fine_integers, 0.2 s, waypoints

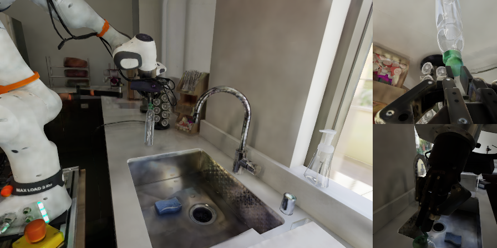R 443 330 256, 21 48 -85, -88 48 6, 17. Camera 169 -626 455, 44 84 -31, 89 -45 6
44327,32996,25644,-13423,23007,4449,1695

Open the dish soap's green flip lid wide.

43880,29866,25244,-11316,20034,5471,1
